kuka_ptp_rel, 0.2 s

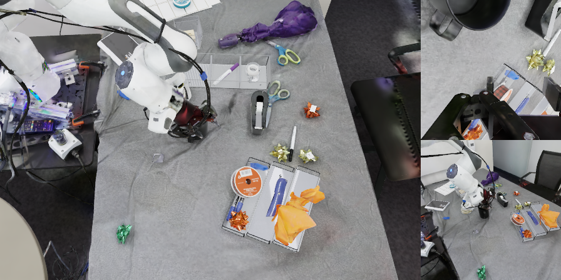R joints -40 23 20 -123 84 177 -33, 586 -267 166, 59 -3 -81, 79 27 56, 62. Camera 561 -820 1161, 3 46 -89, 100 -6 0

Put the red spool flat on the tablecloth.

PTP_REL {A1 0.22, A2 4.33, A3 -1.69, A4 7.43, A5 13.74, A6 0.51, A7 -8.91}
GRIP(62.4)
